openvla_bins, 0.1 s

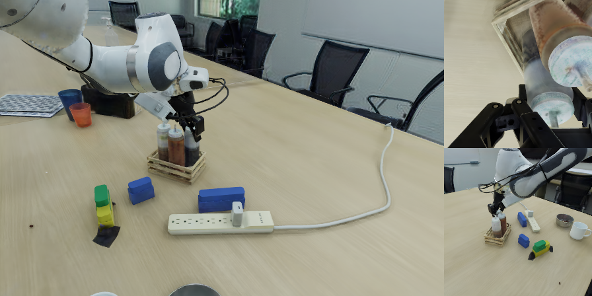R -92 -41 755, 15 70 70, -69 -44 58, 49. Camera 502, 6 -85 -53

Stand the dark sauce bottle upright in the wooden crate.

127 127 128 127 128 128 197
